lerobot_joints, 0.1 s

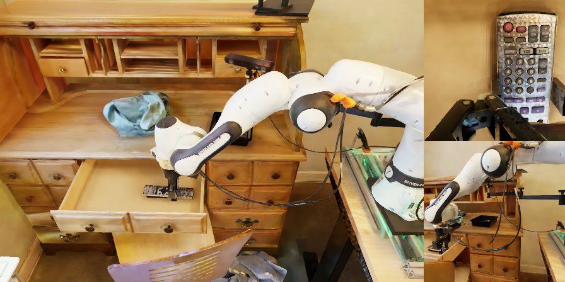R joints -9 77 0 -57 0 134 -9, 736 -116 -122, 1 0 -100, -1 100 0, 54. Camera 557 660 788, 3 -77 -63, -100 -4 0
{"j1.pos": -9.1, "j2.pos": 76.7, "j3.pos": -0.2, "j4.pos": -57.0, "j5.pos": -0.1, "j6.pos": 134.0, "j7.pos": -9.2, "grip.pos": 61}

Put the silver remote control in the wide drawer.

{"j1.pos": -9.3, "j2.pos": 76.9, "j3.pos": -0.2, "j4.pos": -56.5, "j5.pos": 0.0, "j6.pos": 133.3, "j7.pos": -9.4, "grip.pos": 16}
